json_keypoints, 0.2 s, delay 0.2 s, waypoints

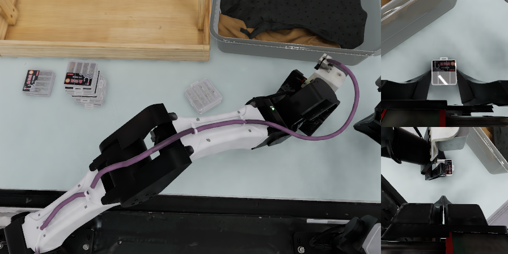R 242 -342 106, 53 54 -65, 72 -70 0, 0. L 324 -257 19, 61 -55 -58, -67 -74 -1, 66. Camera 0 -1 708, 36 1 -93, 1 -100 -1
{"right": {"points": [177.6, -407.1, 183.4, 234.4, -334.8, 105.6, 248.7, -348.8, 105.7]}, "left": {"points": [251.4, -191.9, 88.5, 295.1, -289.4, 18.9, 353.1, -225.5, 19.4]}}

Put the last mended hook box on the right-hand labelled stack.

{"right": {"points": [177.7, -405.3, 183.6, 234.6, -334.0, 104.9, 248.8, -348.0, 105.1]}, "left": {"points": [250.9, -187.9, 159.0, 299.8, -279.5, 88.8, 348.2, -225.4, 89.4]}}
